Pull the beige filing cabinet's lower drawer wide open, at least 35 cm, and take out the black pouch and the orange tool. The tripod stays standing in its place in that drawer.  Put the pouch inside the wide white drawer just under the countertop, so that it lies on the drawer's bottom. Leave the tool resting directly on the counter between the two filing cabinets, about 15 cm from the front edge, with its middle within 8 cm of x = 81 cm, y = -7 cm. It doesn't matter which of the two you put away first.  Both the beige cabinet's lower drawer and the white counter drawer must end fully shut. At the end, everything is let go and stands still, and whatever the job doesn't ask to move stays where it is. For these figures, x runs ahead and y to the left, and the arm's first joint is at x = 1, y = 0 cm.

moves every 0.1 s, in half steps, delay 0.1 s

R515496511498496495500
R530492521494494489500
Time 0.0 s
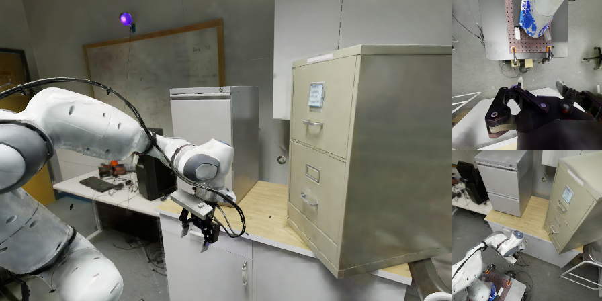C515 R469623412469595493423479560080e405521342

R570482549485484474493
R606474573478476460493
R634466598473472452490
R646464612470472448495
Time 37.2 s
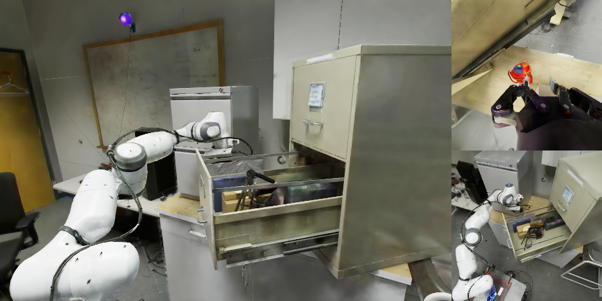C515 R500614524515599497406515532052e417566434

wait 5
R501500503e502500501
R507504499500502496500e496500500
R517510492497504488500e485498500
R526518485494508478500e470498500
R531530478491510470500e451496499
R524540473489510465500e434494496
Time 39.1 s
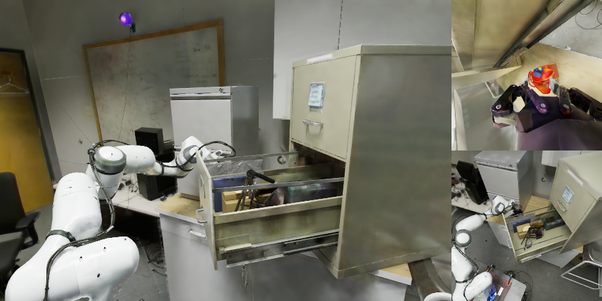C515 R509625521571569486432572515052e393568433

R352618500473432478500e400458438
R327634494471426486500e406456434
R310646482470422494500e416454432
R298654464469424502500e426454429
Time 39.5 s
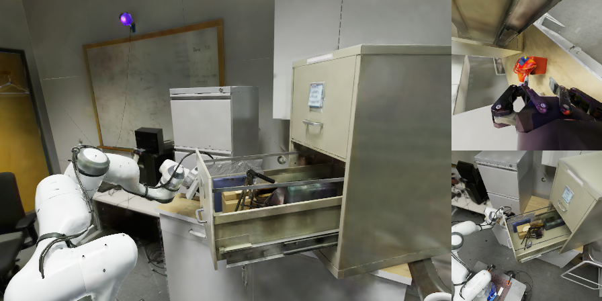C515 R490640527584554505448584484052e379568427

R296656444466426509500e436452431
R304652425465432516500e447454434
R320638413466440518500e458454441
R342620407470452520500e470456448
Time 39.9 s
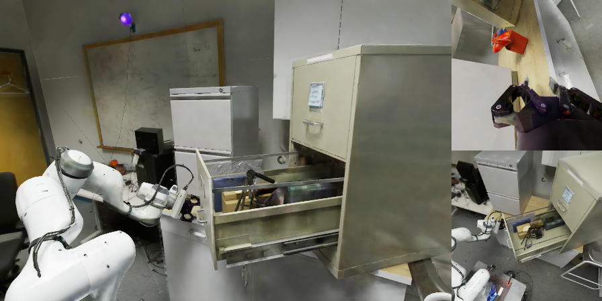C515 R463661525579554528462580454052e368567420

R373596411474462520500e480458455
R406568423480474517500e491460466
R441542438486486513500e502462475
R463524449489492511500
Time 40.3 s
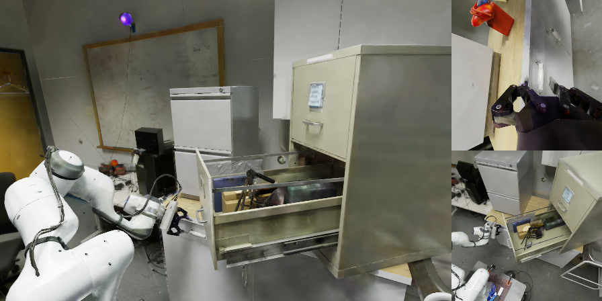C515 R447673518571561536468573440052e363566415

R472518458492496509500
R475516461493496510500
R475518461493498510500
R477518462492498508500
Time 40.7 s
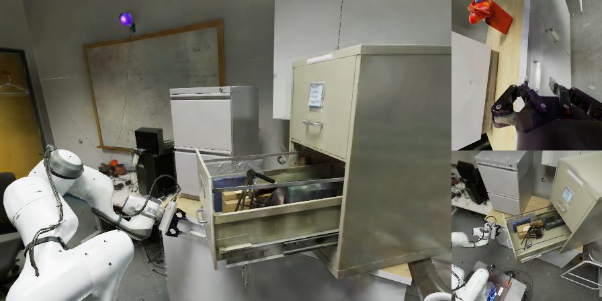C515 R446674517570561537468573439052e363565414

R480514465494498508500
R484508476495498507500
R490502487
R496500494
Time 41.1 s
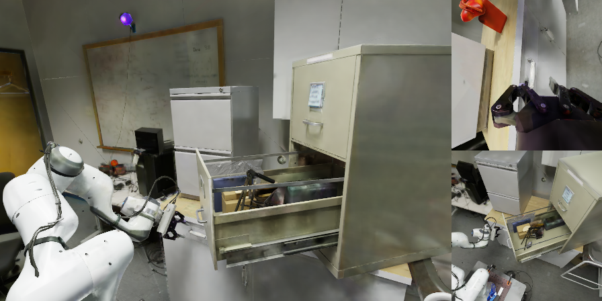C515 R443676513567565536466570436052e364562413

hold
R503500503
R505502504
R505502504
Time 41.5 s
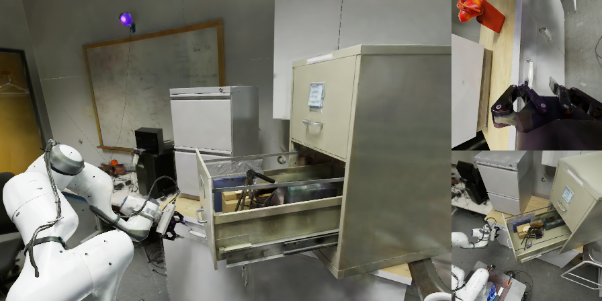C515 R442676512566566536465569436052e365560413

R505502504
R505502504
R505502504
R505502504
R505500504
R504500506
R502500505
R502498505
R502498505
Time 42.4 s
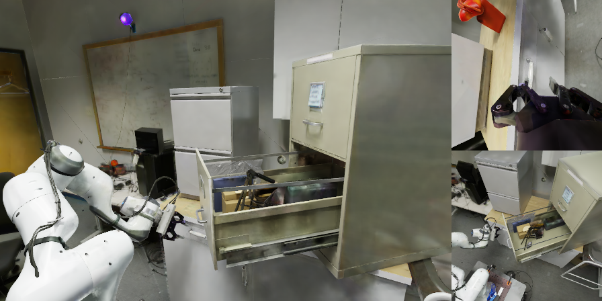C515 R443676512566566536466569436052e364561413

R501498503
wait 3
R508506506506502496500
R514512513511502494500
R525526524522502490493
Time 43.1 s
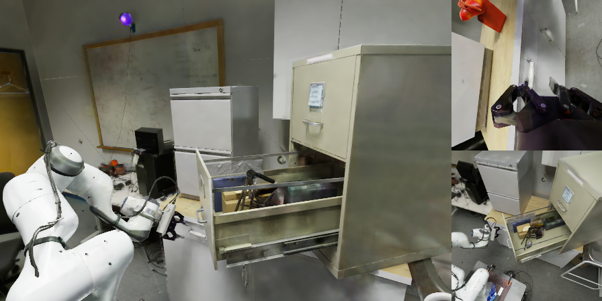C515 R443676513567565536467569436052e363563413

R530538532530500486493
R536544539536500483490
R535546545537498479500
R535542550535498480495
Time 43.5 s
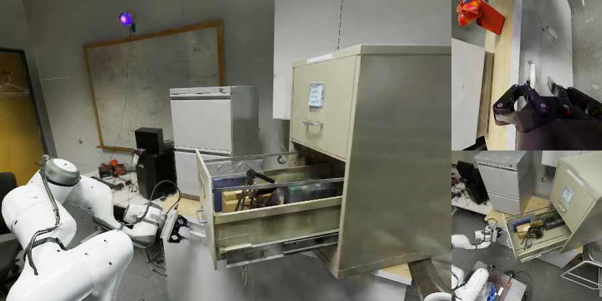C515 R448682515571558540469577444042e358576415

R535534552529496484500
R535526550522494490500
R535518550518494494500
R530510543513496499500
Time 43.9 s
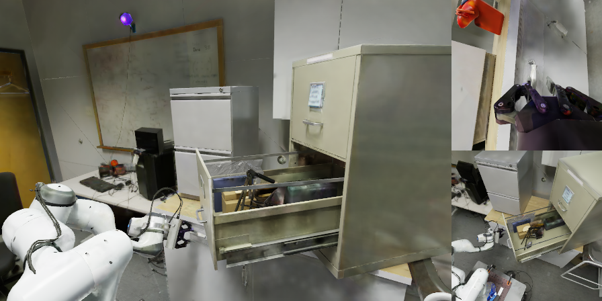C515 R454689520575548546476584452039e354597416

R526506537510498502500
R514500530507498503500
R504496521507498505500
R497494516507498505462
